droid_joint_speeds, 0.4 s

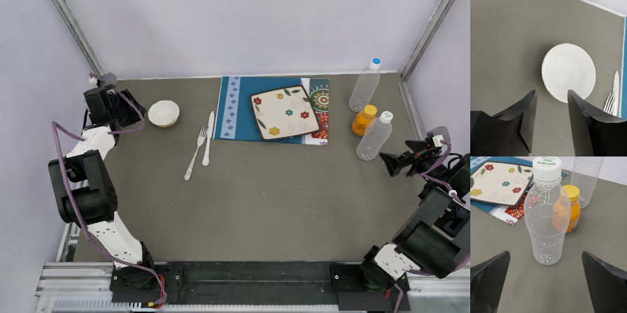R joints -45 81 29 35 -70 -16, 325 -409 147, 90 43 -11, 43 -90 -1, 86. L joints 15 104 68 4 19 -13, 498 374 133, 87 -10 -49, 9 -93 35, 36. Camera -162 10 959, 50 5 -86, 1 -100 -5

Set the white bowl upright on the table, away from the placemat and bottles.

[0.00, 0.00, 0.00, 0.00, 0.00, 0.00, 0.00, 0.02, -0.09, -0.05, -0.05, 0.01, 0.01, 0.59]
